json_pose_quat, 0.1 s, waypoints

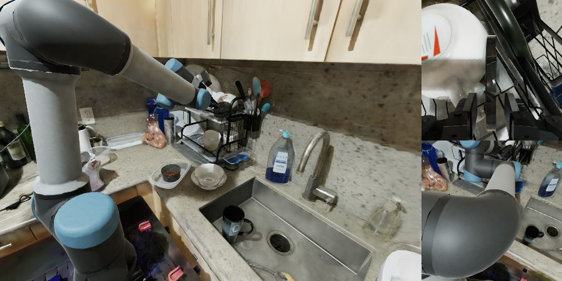R 628 238 371, 79 -11 -61, -42 -81 -40, 24. Camera 3 -397 579, 63 66 -42, 73 -68 3
{"arm": {"position": [0.628, 0.238, 0.371], "rotation": [0.086, -0.847, 0.294, -0.434], "gripper": 0.024}}

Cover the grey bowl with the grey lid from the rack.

{"arm": {"position": [0.630, 0.238, 0.370], "gripper": 0.000}}
